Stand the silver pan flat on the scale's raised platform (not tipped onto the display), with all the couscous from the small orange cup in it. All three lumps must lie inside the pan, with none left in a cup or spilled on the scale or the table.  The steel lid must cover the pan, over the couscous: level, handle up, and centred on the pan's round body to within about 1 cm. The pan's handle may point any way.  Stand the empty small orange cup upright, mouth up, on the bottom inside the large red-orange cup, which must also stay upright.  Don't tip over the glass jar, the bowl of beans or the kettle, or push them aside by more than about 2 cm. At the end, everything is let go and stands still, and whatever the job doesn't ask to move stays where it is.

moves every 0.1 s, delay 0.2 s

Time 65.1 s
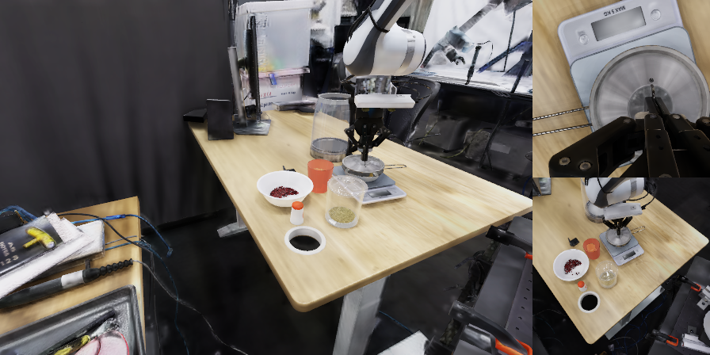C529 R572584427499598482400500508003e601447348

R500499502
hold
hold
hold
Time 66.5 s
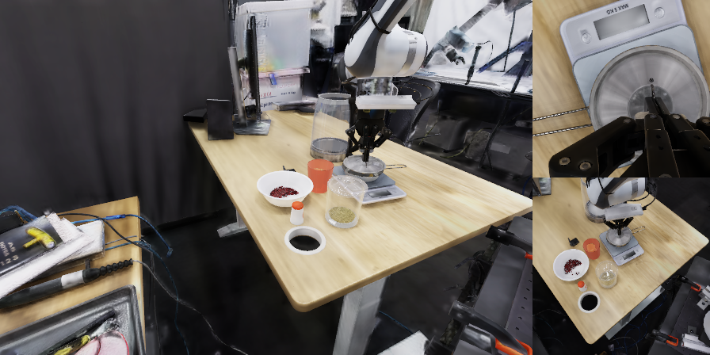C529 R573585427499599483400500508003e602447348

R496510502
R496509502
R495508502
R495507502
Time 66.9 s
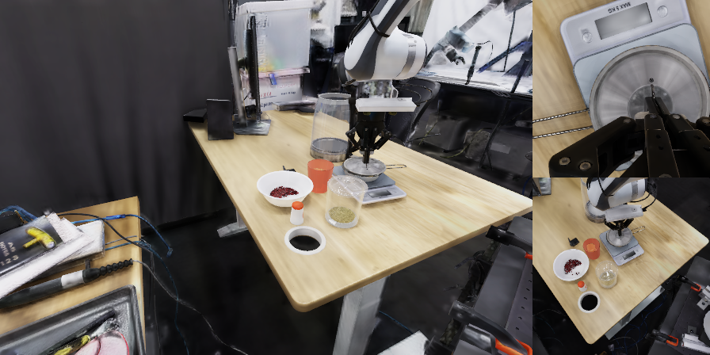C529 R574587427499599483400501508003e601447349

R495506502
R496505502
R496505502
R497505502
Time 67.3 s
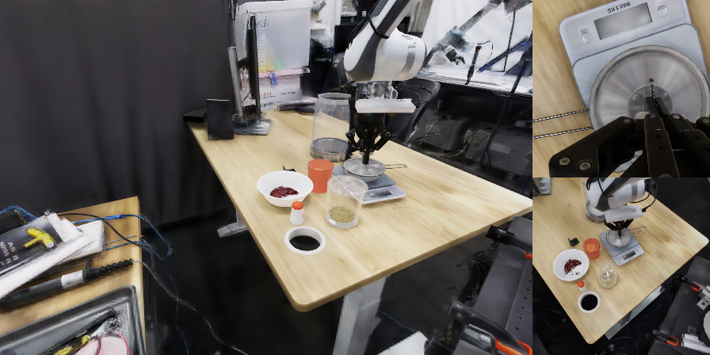C529 R574587427500599483400501508003e601447349

R497504502
R498503501
R499503501
hold
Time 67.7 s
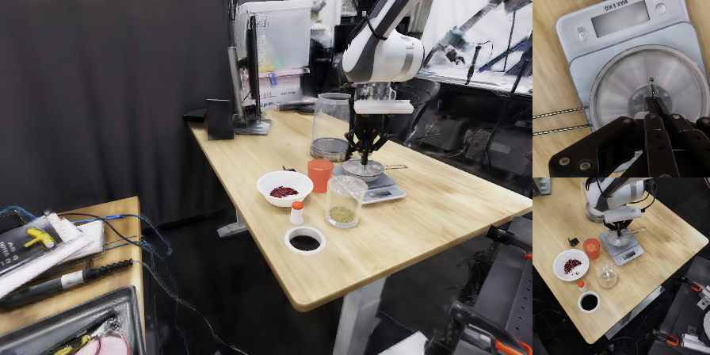C529 R573588427499599483400501508003e601448349

hold
hold
R500501500500499500522
R500501500500499500522
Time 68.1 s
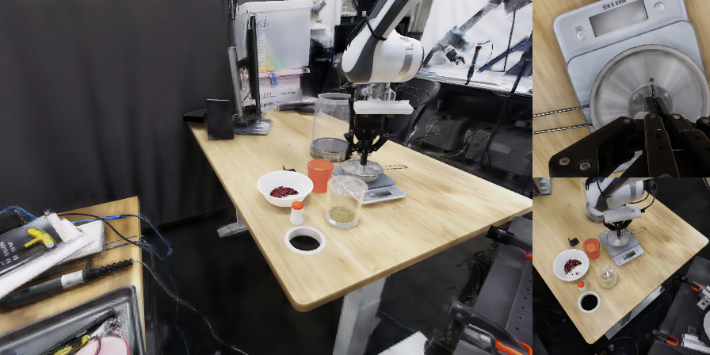C529 R573588427499599483400500508003e600448350

R500501500500500500520
R501498501500500500510
R501494502
R501493501
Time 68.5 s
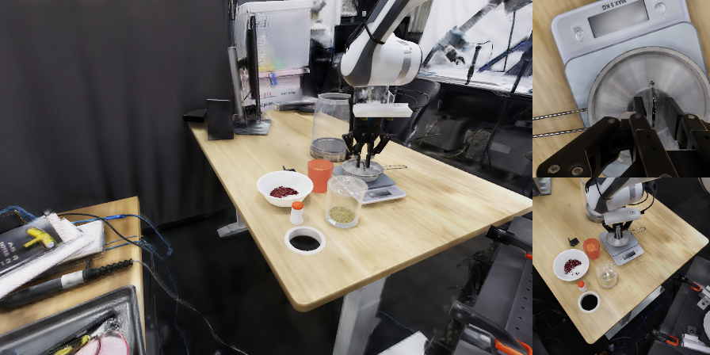C529 R572590427499598482400501508025e600449350

R501494499
R501495498
R502495497
R502495497
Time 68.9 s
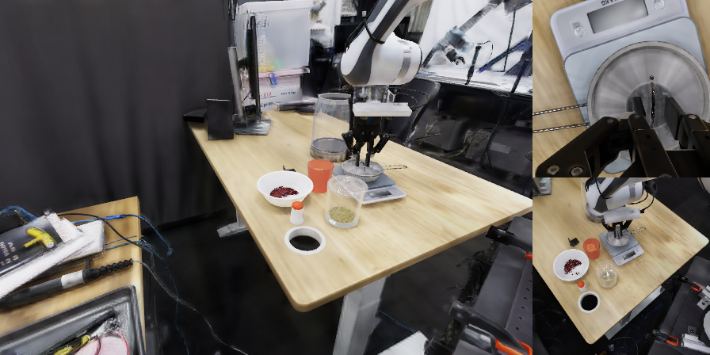C529 R572589428499599483400500508026e600449350

R502496497
R502497496
R503486498
R503475500
R503456501499500500540
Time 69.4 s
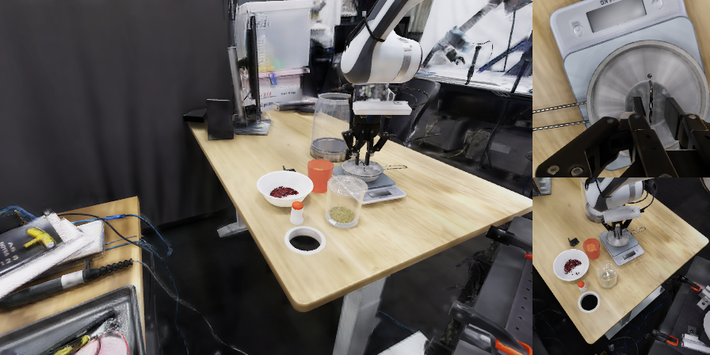C529 R572588428498599483400500508026e600449350

R504442502500500499540
R504433502500499499540
R504429501501500498540
R503450500501501497540
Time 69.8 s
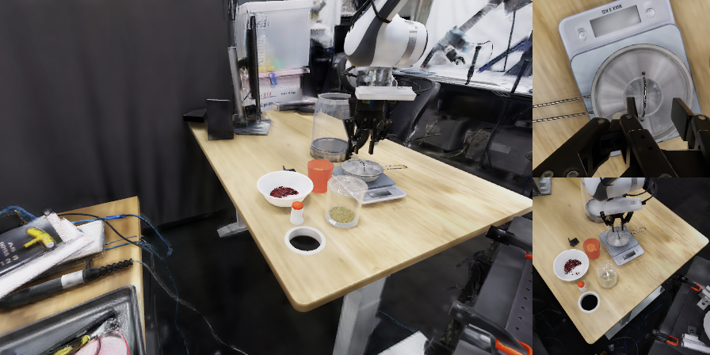C529 R572577428497598482400498508042e603444346

R503472499501501496533
R502493499500502496524
R502505499500502495514
R503508500500502495505
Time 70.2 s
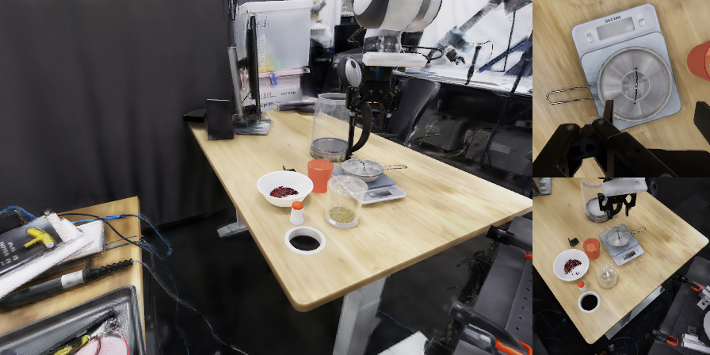C529 R572561429495598482400496506079e608438340

R502507501501502495500
R502506502501502496500
R501504503
R500502504
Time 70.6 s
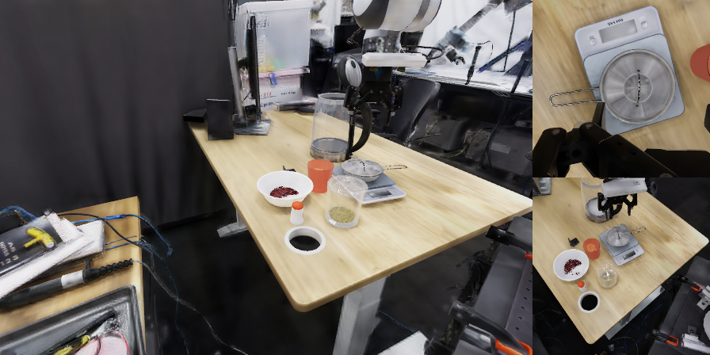C529 R573561428497598482400498507089e608438340

R500500505
R500499505
R499499505
R498500504
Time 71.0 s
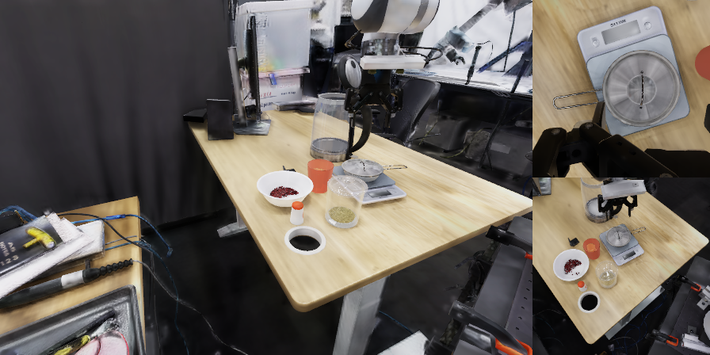C529 R573562428499598482400500508089e607438340

R498500502
hold
hold
hold
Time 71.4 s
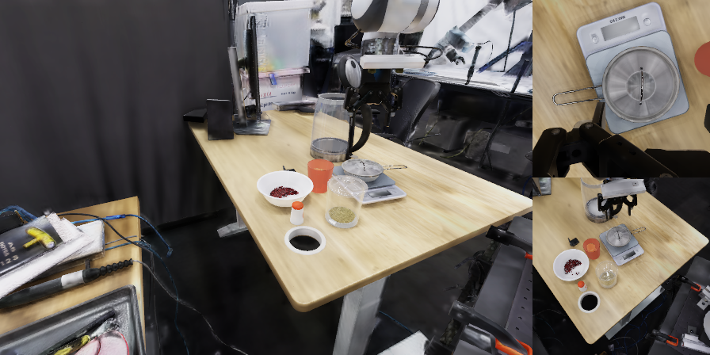C529 R573562429499598483400500508089e607438340

hold
hold
hold
hold
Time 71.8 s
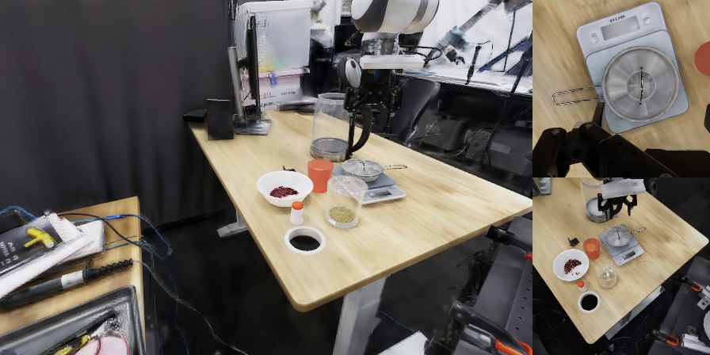C529 R573562429499599483400500508089e607438340

hold
hold
hold
hold
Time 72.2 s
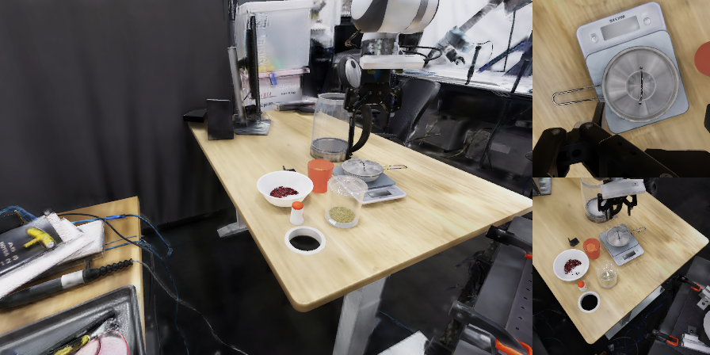C529 R573562429499599483400500508089e607438340

hold
hold
hold
hold
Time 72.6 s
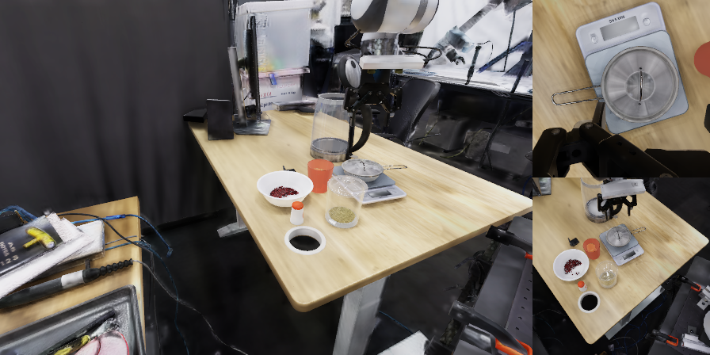C529 R573562429499599483400500508089e607438340

done
